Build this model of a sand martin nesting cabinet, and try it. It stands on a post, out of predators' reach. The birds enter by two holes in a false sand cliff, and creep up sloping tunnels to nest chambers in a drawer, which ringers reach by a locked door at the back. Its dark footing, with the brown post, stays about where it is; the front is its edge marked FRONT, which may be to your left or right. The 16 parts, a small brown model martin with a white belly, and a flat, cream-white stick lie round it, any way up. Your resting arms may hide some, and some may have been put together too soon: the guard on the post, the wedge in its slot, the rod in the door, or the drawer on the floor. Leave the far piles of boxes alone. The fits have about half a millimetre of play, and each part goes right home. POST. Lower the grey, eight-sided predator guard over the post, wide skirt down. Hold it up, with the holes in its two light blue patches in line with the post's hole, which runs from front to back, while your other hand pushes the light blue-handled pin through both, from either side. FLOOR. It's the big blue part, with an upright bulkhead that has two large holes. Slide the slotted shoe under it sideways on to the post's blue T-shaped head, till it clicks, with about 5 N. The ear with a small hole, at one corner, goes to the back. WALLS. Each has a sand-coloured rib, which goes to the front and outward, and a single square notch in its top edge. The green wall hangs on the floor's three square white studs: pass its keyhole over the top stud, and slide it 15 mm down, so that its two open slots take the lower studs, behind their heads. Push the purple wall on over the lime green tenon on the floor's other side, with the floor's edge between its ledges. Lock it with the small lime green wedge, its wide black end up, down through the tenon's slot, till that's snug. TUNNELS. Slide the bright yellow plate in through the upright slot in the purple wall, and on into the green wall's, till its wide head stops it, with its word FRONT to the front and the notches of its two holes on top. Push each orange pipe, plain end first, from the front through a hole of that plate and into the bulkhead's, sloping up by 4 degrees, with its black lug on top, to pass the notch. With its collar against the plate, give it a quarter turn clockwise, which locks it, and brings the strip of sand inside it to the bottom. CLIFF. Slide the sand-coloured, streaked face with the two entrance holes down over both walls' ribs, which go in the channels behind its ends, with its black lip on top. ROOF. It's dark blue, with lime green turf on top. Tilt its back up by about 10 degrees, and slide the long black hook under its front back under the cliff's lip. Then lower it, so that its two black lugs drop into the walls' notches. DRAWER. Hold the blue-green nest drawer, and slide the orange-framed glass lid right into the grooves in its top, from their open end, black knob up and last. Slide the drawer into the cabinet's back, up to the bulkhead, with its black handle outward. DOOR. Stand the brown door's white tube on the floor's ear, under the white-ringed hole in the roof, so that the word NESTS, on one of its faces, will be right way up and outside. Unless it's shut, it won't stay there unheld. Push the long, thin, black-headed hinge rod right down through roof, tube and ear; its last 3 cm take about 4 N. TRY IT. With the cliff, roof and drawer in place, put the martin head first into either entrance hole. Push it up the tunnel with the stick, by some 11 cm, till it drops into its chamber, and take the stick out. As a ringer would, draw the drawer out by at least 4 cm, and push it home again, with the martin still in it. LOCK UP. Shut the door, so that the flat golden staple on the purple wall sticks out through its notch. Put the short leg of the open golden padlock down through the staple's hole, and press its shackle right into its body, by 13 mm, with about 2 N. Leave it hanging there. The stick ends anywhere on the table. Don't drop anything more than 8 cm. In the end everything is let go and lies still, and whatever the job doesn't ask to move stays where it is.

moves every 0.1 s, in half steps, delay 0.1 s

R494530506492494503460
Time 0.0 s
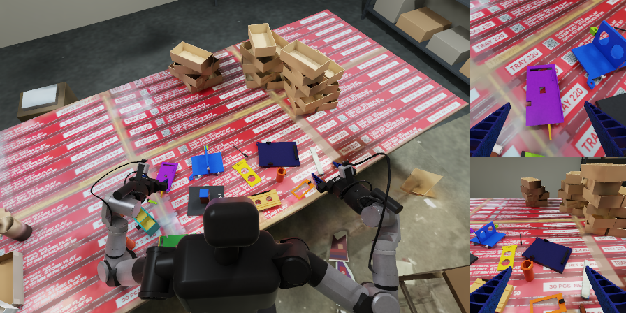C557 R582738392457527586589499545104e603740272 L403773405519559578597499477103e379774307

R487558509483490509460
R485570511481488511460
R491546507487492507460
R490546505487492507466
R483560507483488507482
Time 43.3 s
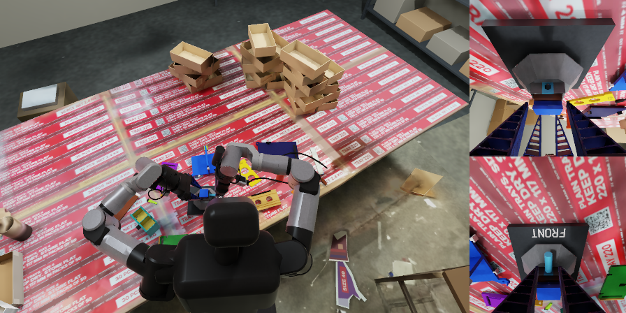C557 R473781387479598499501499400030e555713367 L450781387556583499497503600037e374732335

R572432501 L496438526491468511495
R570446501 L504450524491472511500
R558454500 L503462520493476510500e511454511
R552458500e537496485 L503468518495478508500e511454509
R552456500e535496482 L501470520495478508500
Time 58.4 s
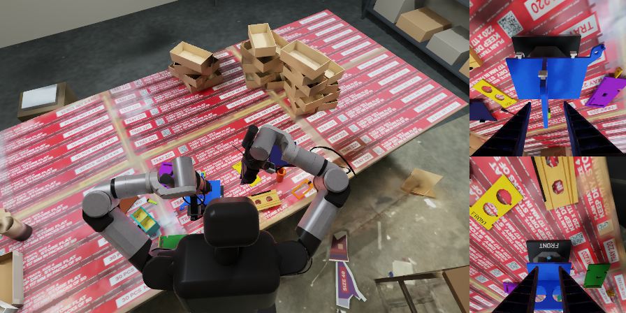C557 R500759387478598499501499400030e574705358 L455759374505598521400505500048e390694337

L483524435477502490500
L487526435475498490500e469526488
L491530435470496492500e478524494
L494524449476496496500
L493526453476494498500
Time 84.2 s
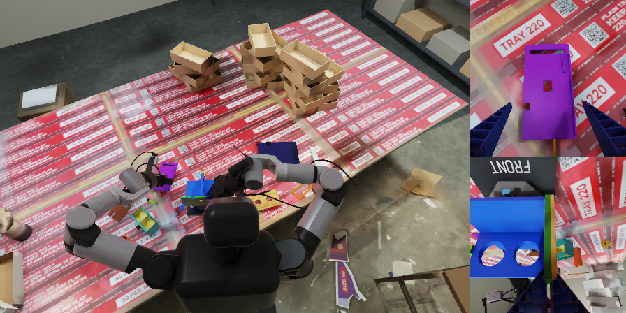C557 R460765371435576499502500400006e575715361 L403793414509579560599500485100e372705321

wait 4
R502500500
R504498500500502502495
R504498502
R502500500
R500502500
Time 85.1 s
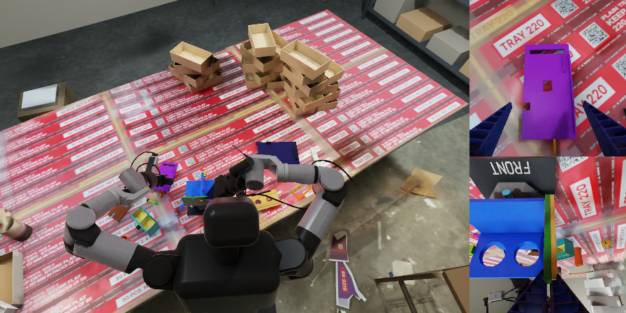C557 R461765372435576499501500400006e575715360 L403793414509579560599500485100e372705321

R500504500
R500506500
R500506500
R500504500
R500506500
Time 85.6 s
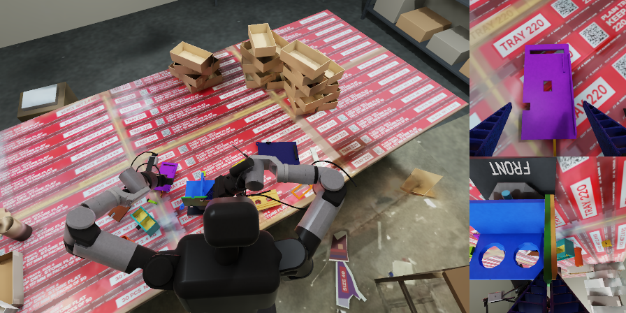C557 R461766371435576499501500400006e575715360 L403793414509579560599500485100e372705321

R502506500
R502506500
R500506500
R500506500
R500506500
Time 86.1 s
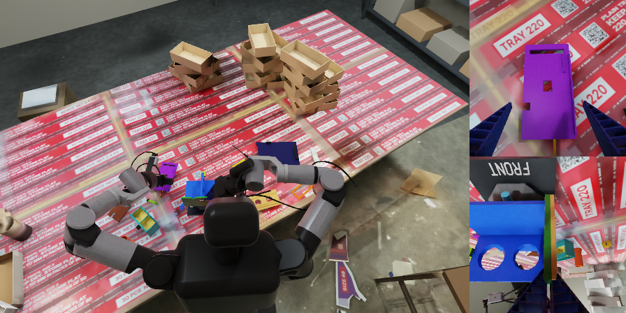C557 R461767371435576499501500400006e575715360 L403793414509579560599500485100e372705321

R500508500
R500512500502500502495
R502508500
R502506500
R502506500
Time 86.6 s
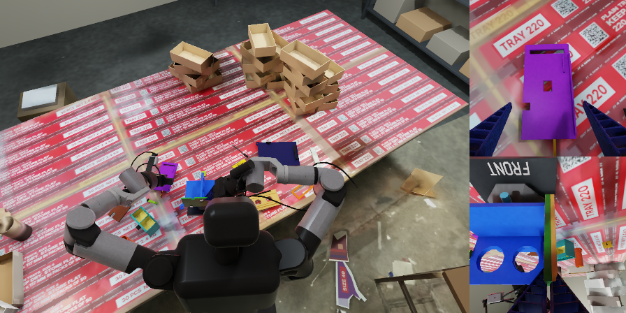C557 R460768371434575500501501400006e576716360 L403793414509579560599500485100e372705321

R502506500
R502506500
R504506500
R504506500
R502506500
R502506500500500498519 L500518506
R502506500500500498519 L501534512
R514490499500500500514 L499538512
R524472500 L499532512
R526468502 L497524508
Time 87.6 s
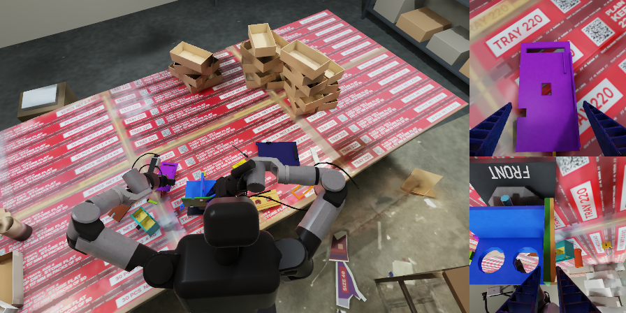C557 R462767371434575500501500400024e577715359 L403798416509579560599500484100e373706325

R522472500 L498514504
R518478499 L498510504
R510488501 L498504504
R508490501 L498504502
R510488499 L498504502
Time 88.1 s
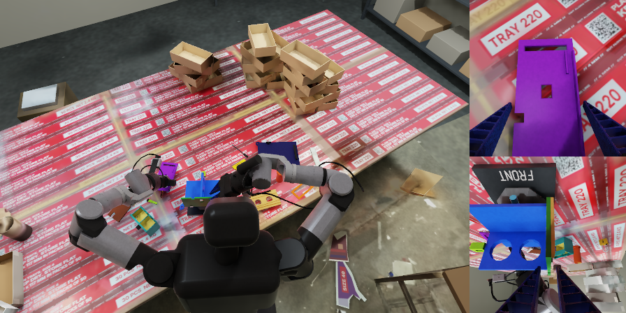C557 R467761371434575500501501400024e581713356 L403802417509580560599500484100e374707328

R510488501 L498506502
R508490501 L498504504e494512500
R508492501 L498504504e494514498
R508490501 L498502504
R508490501 L496502502
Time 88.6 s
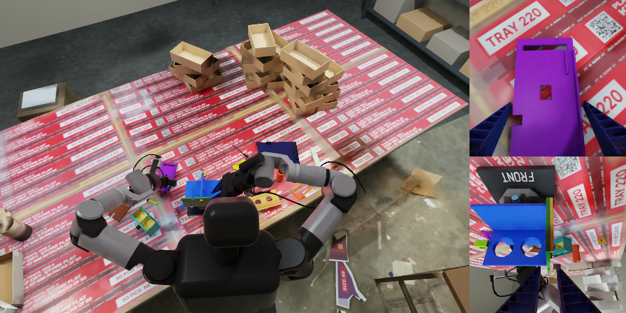C557 R469759371434575500501501400024e582713355 L404803418509580560599500484100e374709328

R506492500
R502496502 L498500504500500500460
L500498504500500500460
L500498502500500500460
L500500500500500500460
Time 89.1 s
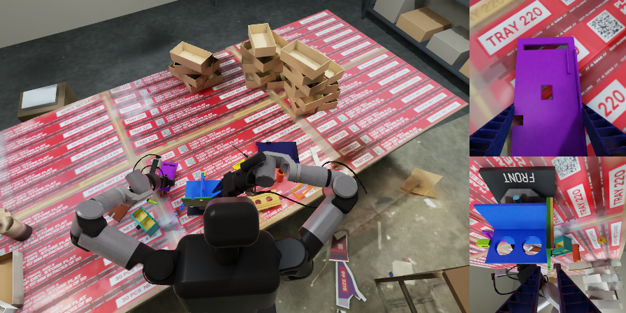C557 R470758371434575500501501400024e583712354 L403803418509580560599500484086e374709328

L500500500500500500460
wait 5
L500470500
L502440498502504502490
L512426495512516507490
L519430487515524511490
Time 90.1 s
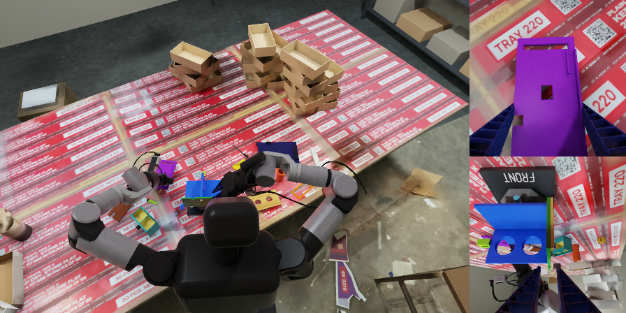C557 R470758372434575500501501400024e583712354 L404794417510578562598504479086e372707323

L523442482517528513490
L525450482519532513490
L526458478517532515490
L523458480517530515490
L525456480517532513490
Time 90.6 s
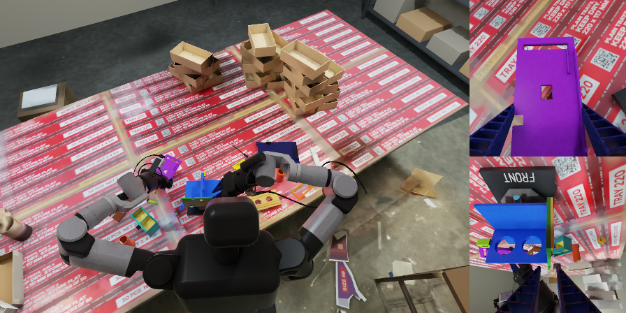C557 R470758372434575500501501400024e583712354 L408782413517571569588520458086e368706312

L523456480519532513490
L523456480519530513490
L525458480517530515490
L525456480517532513490
L523456480519532513490
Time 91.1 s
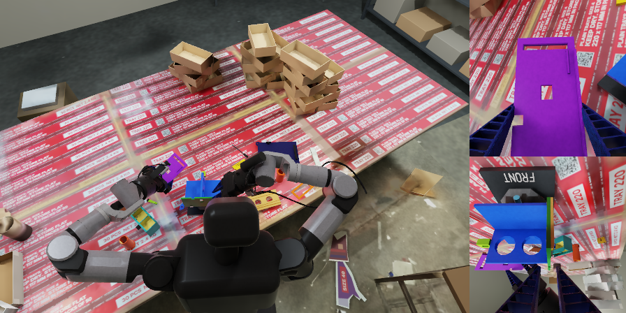C557 R470758372434575500501501400024e583712354 L414771407528563573568540439086e365708301

L521456481519530513490
L523456480517530513490
L521456481519530513490
L521456481519530515490
L521456481517530515490
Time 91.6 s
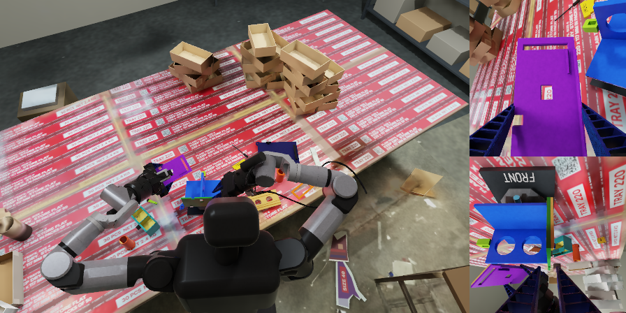C557 R470758372434575500501501400024e583712354 L419760402542555572542559431086e364711292

L521456481517530513490
R491476515488502505500 L517460485517526511490
R482452531477504510500 L513464485515524511490
R481452539481508511500 L511472489511518509490
R481454537479508509500 L511472491511518509490
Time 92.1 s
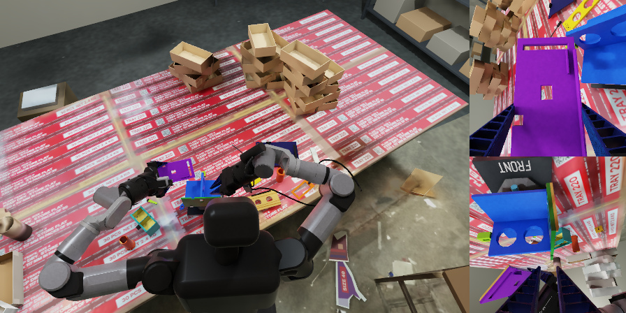C557 R467752375431572494500491400024e580713357 L425751397553551568516573433086e364715287

R477448537475506510500 L513470485513522511490
R479450539481506511500 L509472489511518509490
R481452539481508511500 L511472489511518509490
R479446539477508510500 L513470487513522509490
R481452537479506509500 L511472489512518507490
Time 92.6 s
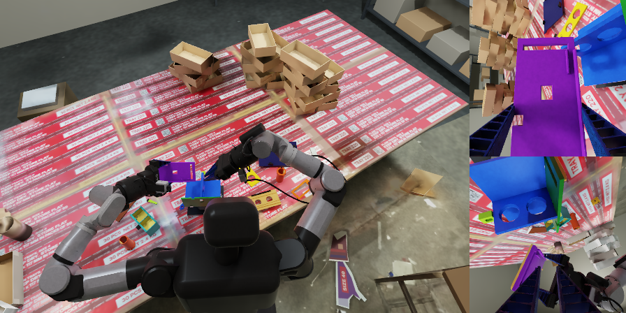C557 R462739383424563484496471404024e573715361 L428744393561549562496580441086e363717287

R482454535481506509500 L509474491509516509490
R484456533481506509500 L511476489509518509490
R484462529483506509500 L509476493510516507490
R486470523485506507500 L506482494508512507490
R493484514492504503500 L504490496504506502490
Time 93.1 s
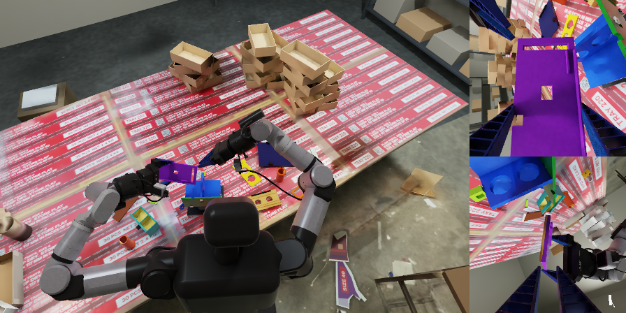C557 R457728391419554477495455411024e565715365 L431738390567549556481584450086e363718288

R489494507496502502500 L502496500
R482498503496502502500
R480498503494502502500
R486500505
R490500503
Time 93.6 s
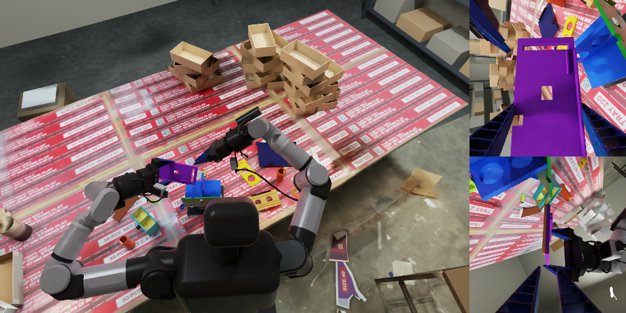C557 R454727392417551476495451413024e561715367 L431737389567549556479585451086e363718289

R490500503496502502500
R488500503e490510505
R490502503
R492500503498500502500
R496502504
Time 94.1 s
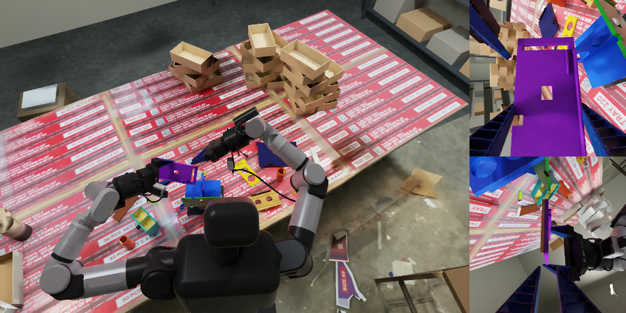C557 R451726392417550476495449414024e559716368 L431737390568548556480585451086e363718289

hold
hold
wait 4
R482510497498502498500
R466518494
R476516492
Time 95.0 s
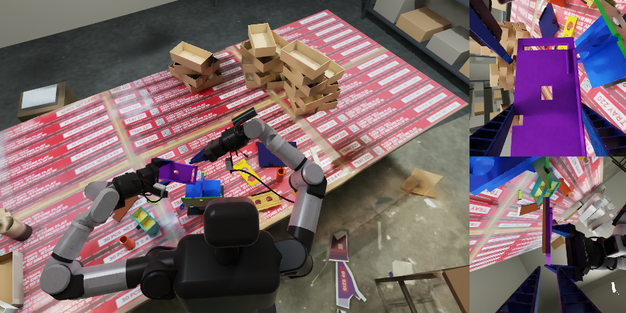C557 R448727393416549476494448415024e557717368 L431737390568548556480585451086e363718289

R480512495
R476512496
R478514492
R484510497
R484510497
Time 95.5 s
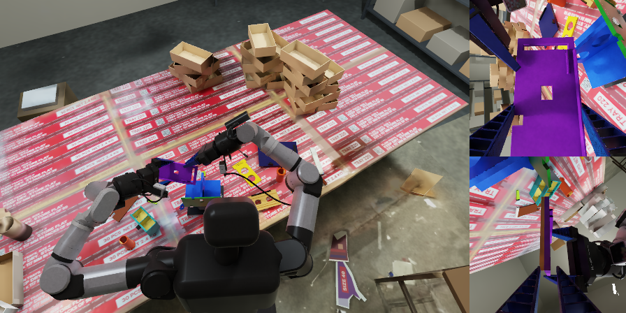C557 R443730391417550476494448415024e554718369 L431737390568548556480585451086e363718289

R486510497
R492506497
R494504498
R492506497
R490508497
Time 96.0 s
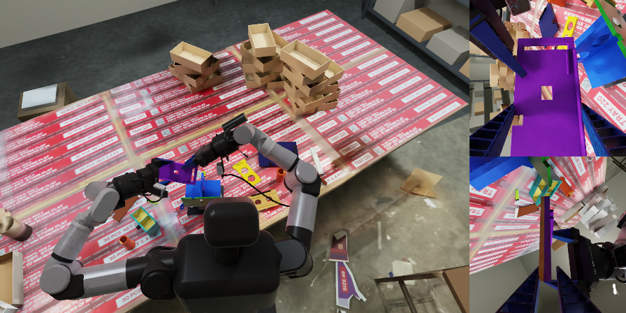C557 R440732390417550476494448415024e553718369 L431737390568548556480585451086e363718289

R490508497
R492506497
R496504498500502500476
R500502500500502500476
R502502502500500500489
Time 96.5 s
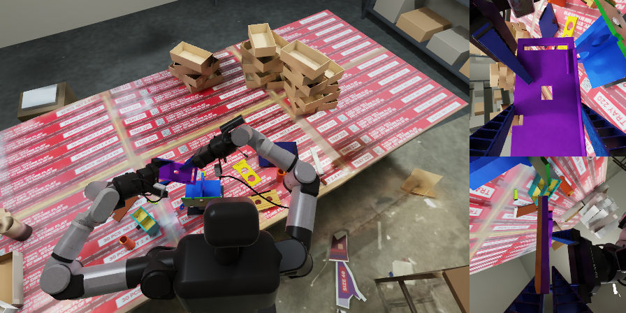C557 R438733390416549476494448415009e552719369 L431737390568548556480585451086e363718289

R502500500500500500495
R502500500500500500495
R502500500500500500495
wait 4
L498500500500498500515
L498500500500498500515
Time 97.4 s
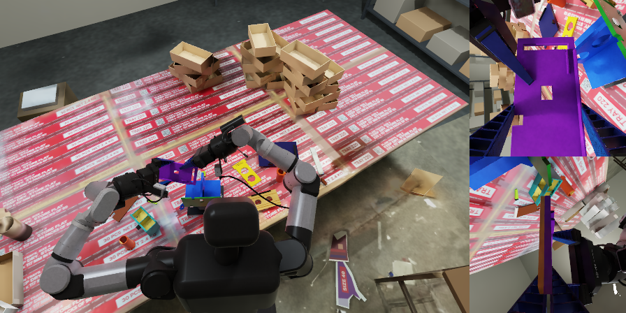C557 R438733390416549476494448415006e552719369 L431737390568548556480585451086e363718289

L500500500500500500513
hold
hold
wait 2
L489492489
L475482478
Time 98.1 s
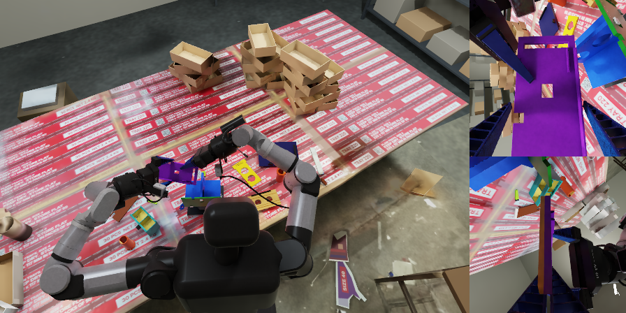C557 R439733390416549476493448415006e553719369 L431737389567549556480585451100e363718288

R516504525508502499495 L466474474500500500460
R533510550516504497495 L462476471498500500460
R544514565518508495495 L460478469498500500460
R529510540510506497495 L473484480500500500464
R532514536511506493495 L470496476494504498477
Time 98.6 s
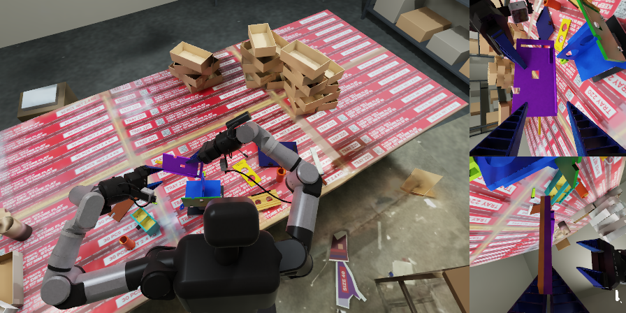C557 R444735398417553484490457410006e555718369 L423732382567550554479583449048e363722284

R543520545517506489495 L454506463486508497491
R552520554519508487495 L443508460484506497500
R534512534513506491495 L463504477490504497500
R534516530513506491495 L464516499490502499500
R545524539517506487495 L451534509486500501500
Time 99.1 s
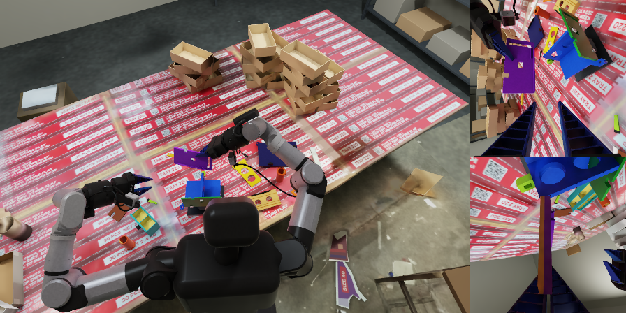C557 R454739408421561495483470406006e558716368 L413734374571555545477578441032e363723283

R555530546519506483495 L441540512482498499500
R532518526511504491495 L465524508488500499500e501472510
R525528520509498491495 L471528518492496503500e503470512
R529546522515494487495 L464542528490494505500
R536558529517496485495 L456552531485492507500
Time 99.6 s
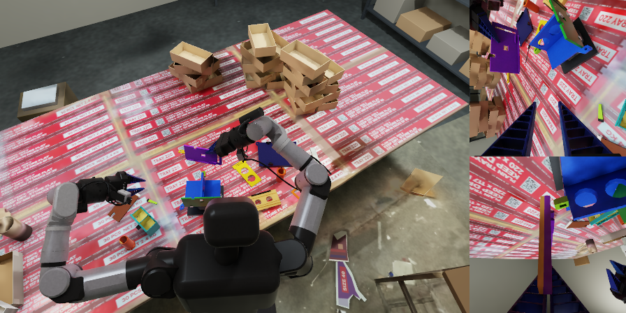C557 R463745416428569505479486403006e561716367 L402742378570560539476570433032e363718287

R523536518511498493495 L473530520490494503500
R500542500506490498495 L473532518492494505500
R487560489508482499495 L464546524489494509500
R483574487506480498495 L456556525485492511500
R490546493504488498495e491536507 L471534516491496507500
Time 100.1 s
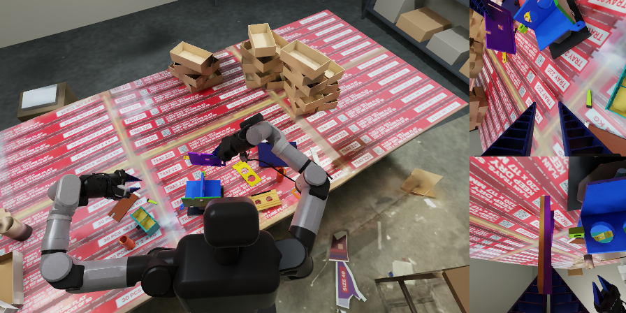C557 R464758418430571505489497401006e562721367 L394753384564568536476561425032e364713294

R489534483502492502495e500532502 L471536512491496509500
R482532469502488504495 L463550515487494513500
R479544460502486502495 L457560519483492515500
R486526475502492502495 L473536512489494509500
R497512490 L473536508487496511500
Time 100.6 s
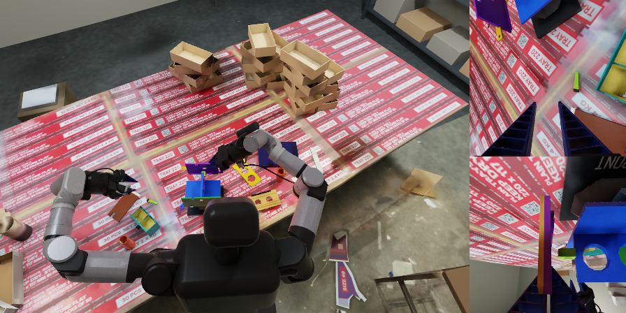C557 R460768412429570500500500400006e562728368 L386765388555578530474550418032e366708303

L463552509483496515500
L463552507483496515500
L472556504477496514500
L478564502471498516500
L498564498465498514500
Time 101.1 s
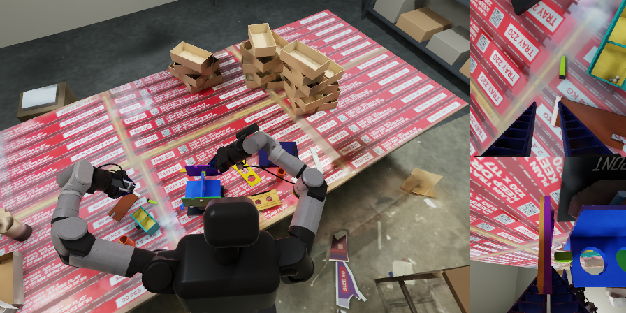C557 R460769411429570500501500400006e562729368 L379777390544588517471532410032e370705315

L512552495467498508500
L514536497478500504500
L512526495486500501500
L518520495488500499500
L518518495488500499500
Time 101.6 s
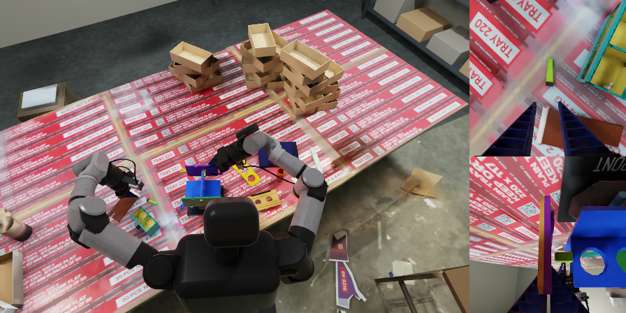C557 R460769411429570500500500400006e562729368 L382788389539592497470510405032e376705330

L514514497490500499500
L510512497492500499500
L510510499
L508508499496500500500
L510506499496502498500e515498517
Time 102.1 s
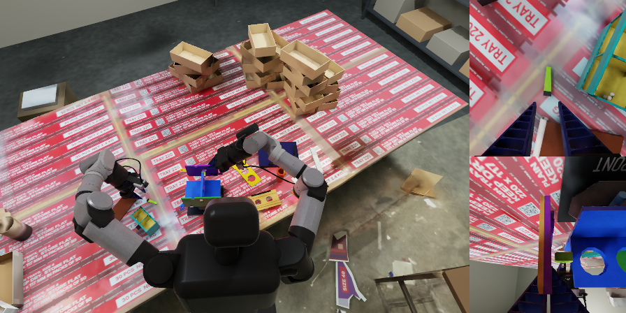C557 R460769411429570500500500400006e562729368 L385791388540591491470503405032e379707335

L508506501496500500500e517496519
L502506500496500502500
L504504500
hold
hold
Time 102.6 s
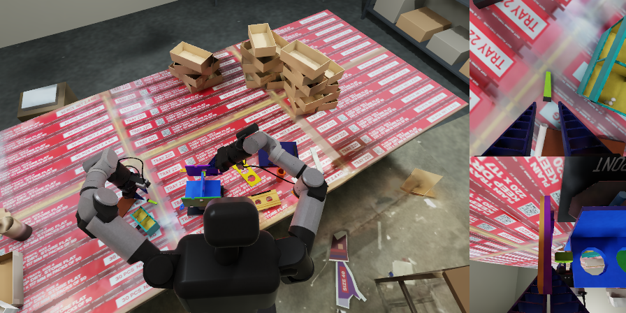C557 R460769411429570500500500400006e562729368 L387792388540591488470501405032e381707338

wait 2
R496498496
R495498492
R497498492498498500495
R498500494
R499498492
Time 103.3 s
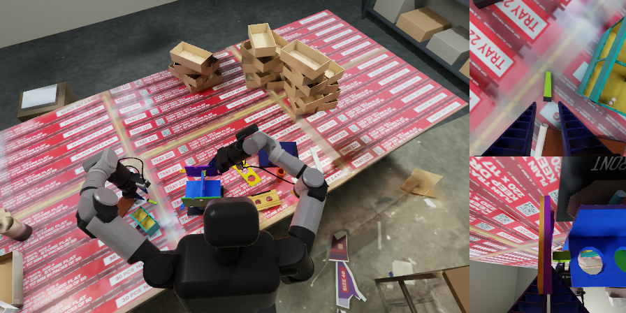C557 R460768411429570500501500400006e562729368 L387793388540591488469501405032e381707338

R497498490
R499500492
R499500492
R501500490
R501502490
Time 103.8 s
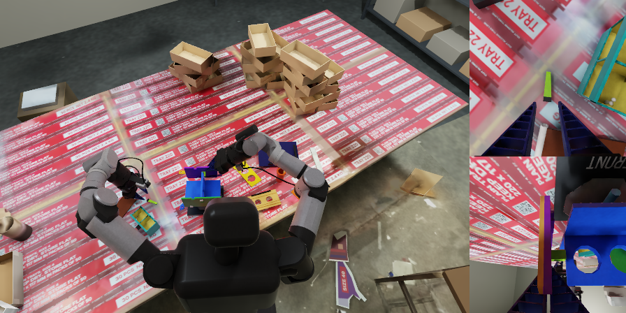C557 R460768409429570499501500400006e563729367 L387793388540591488469501405032e381707338

R499502488
R499502488
R501502492
R501502492
R501502490
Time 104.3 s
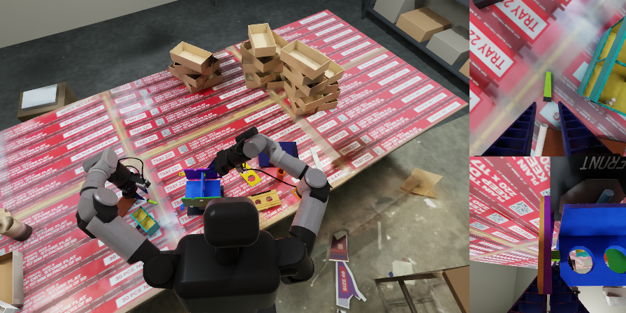C557 R460768406429570499501500400006e565728367 L387793388540591488469501405032e381707338

R499502486
R499502492
R500500494
R500500496
R500500496
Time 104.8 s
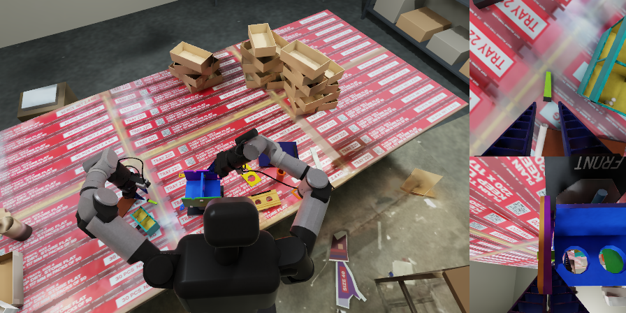C557 R460768404429570499501500400006e566728366 L387793388540591488469501405032e381707338

R500500496
R500502494
R499502492
R499502490
R499502490
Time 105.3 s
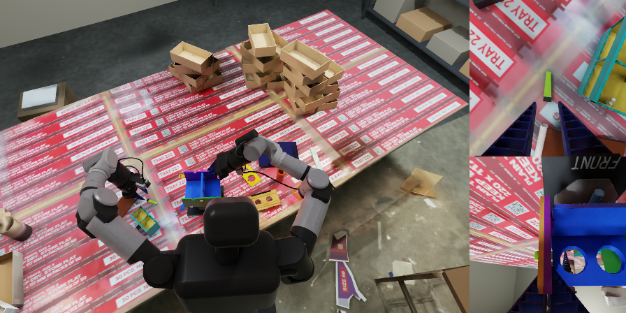C557 R460768403429570499501500400006e567728366 L387793388540591488469501405032e381707338

R499502492
R498502494
R498500496
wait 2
R500500498498498500519 L504518498498500500500
R500500498498498500519 L508536497
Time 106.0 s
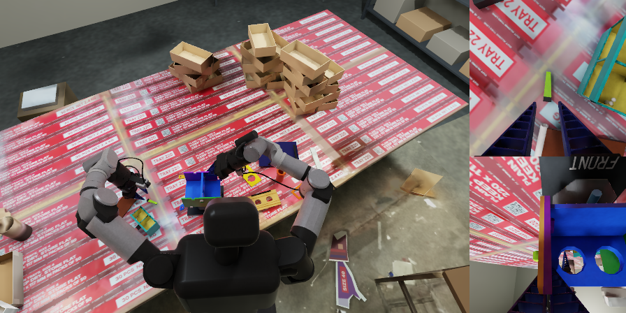C557 R460768402429570499501500400008e567728366 L387793388541591488470501405032e381707338

R512488501500500500514 L510540495
R526474502 L510534495
R532468502 L508524497
R526472502 L504514498
R522478502 L502510500
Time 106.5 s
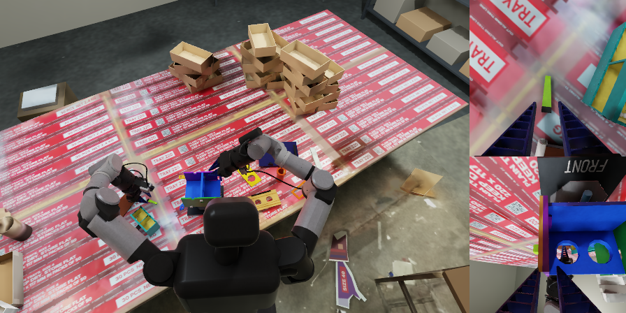C557 R465763402429570498501499400024e570726365 L389801387541590487470500405032e381709339

R514486501 L502506500
R512488501 L502504500
R514488501 L502504500
R514488503 L502504500
R510490503 L502504500
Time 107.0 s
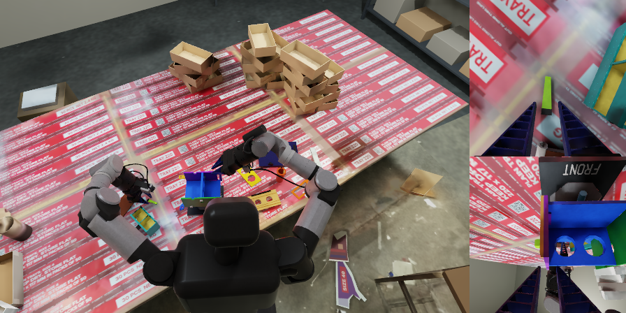C557 R468760402429570498501499400024e572724364 L389802387541590487470500405032e381710339

R510490503 L502504500
R510490503 L502504500e509496509
R510490503 L502504500e509496509
R510492503 L498504498
R508494503
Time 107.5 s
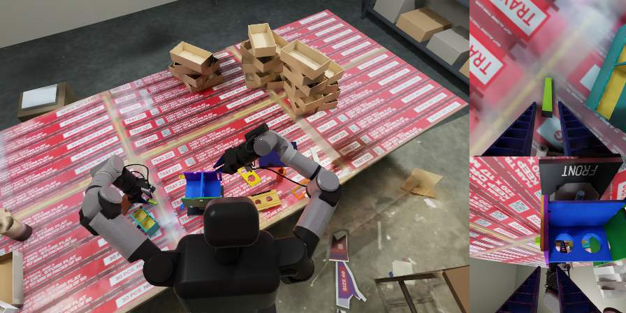C557 R469758402429570498501499400024e573724363 L390803387541590487470500405032e382709340

R504496502 L500500500500500500467
R502498502 L500500500500500500467
L500500500500500500482
L498500500500500500488
L500500500500500500488
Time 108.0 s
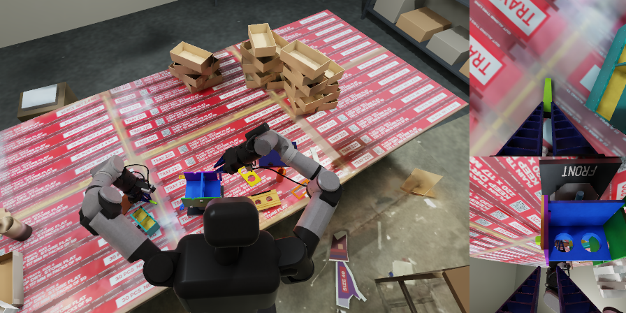C557 R470758402429570498501499400024e573723363 L390804387541590487470500405012e382709340

L500500500500500500488
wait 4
R530490506508494499500 L500482500
R557480512516488499500 L502464500
R567476519516490501500 L502456500
R543488511510494501500 L502470498500498500490
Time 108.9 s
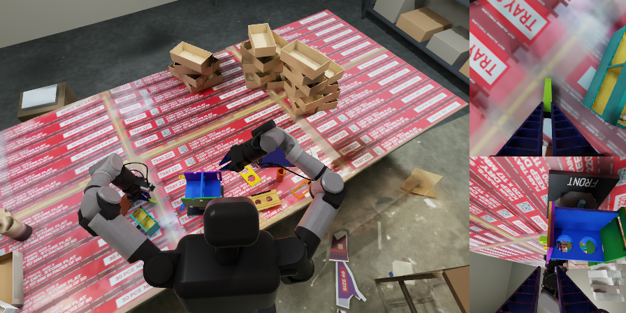C557 R477755404429570500508507401024e577722361 L390799387541590487470500405012e382707338

R546486507512492501500 L510466495504494494490
R558480502516486501500 L521454489509492491490
R568474509518488503500 L529446490511492489490
R544484507512492503500 L523464494507496492490
R544488503512492503500 L527464492507494490490
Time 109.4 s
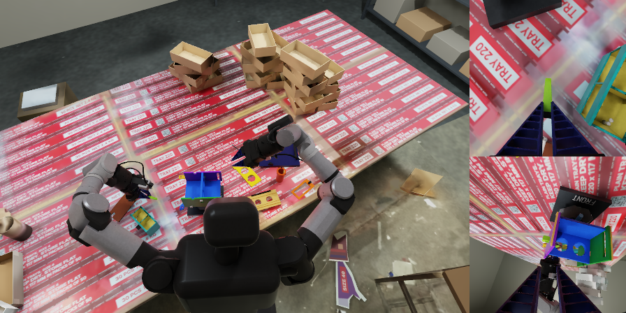C557 R491750405428569502518521404024e583722356 L394788385547588494476507403012e378701329

R556486498516488503500 L537452491507488486490
R568484501518488505500 L545442491507486484490e482482445
R542490501510492505500 L530462494507492490490e492486465
R536498501510494505500 L530464496500494494490
R542498497516490507500 L538452499496488494490
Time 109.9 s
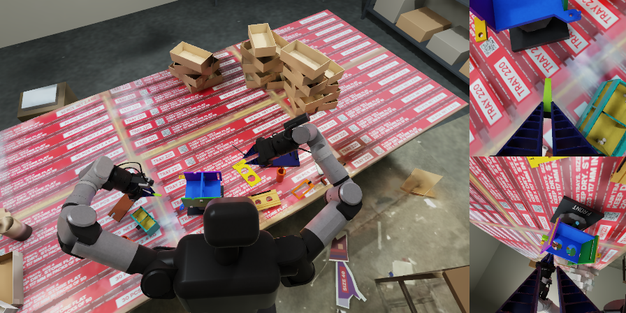C557 R504746405424565503527536411024e589722351 L403777383556583504487513402012e374698319

R550500496517490509500 L544440501496488494490
R532502498510494507500e515520485 L528460498498494496490
R516510499507494509500e506526494 L528462502496492498490
R504512500513488513500 L538452501492488499490
R504516500515488513500 L546442503492488501490
